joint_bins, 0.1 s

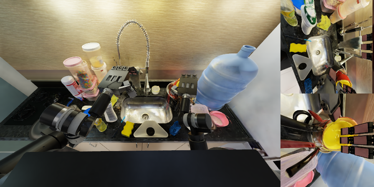R joints 111 -103 -102 -102 -70 34 34, 623 -325 205, 85 37 -38, 41 -91 2, 53, tips -24 92 161, -26 145 171, -32 167 148, -29 186 121. L joints 34 99 125 120 14 -85 150, 496 54 330, 30 -91 -28, -86 -39 32, 117, tips -33 -92 164, 54 -218 212, 49 -244 186, 46 -262 153. Torso joints 12. Base. Camera 110 2 724, 67 -1 -75, -1 -100 0

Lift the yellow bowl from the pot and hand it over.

130 128 125 135 114 130 145 113 128 128 128 128 128 128 128 128 128 128 128 128 128 128 128 128 128 128 128 245 128 128 128 128 128 128 128 128 128 128 128 128 128 128 128 128
